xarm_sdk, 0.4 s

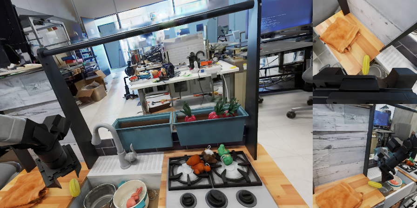R 517 93 194, 34 43 -84, 77 -63 -1, 53. Camera 203 -352 573, 90 23 -38, 16 -97 -20
arm.set_servo_cartesian([517.2, 92.6, 194.3, -179.3, -33.2, 50.3])
arm.set_gripper_position(605)

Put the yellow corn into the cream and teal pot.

arm.set_servo_cartesian([531.5, 111.6, 160.0, -179.6, -34.7, 47.4])
arm.set_gripper_position(599)
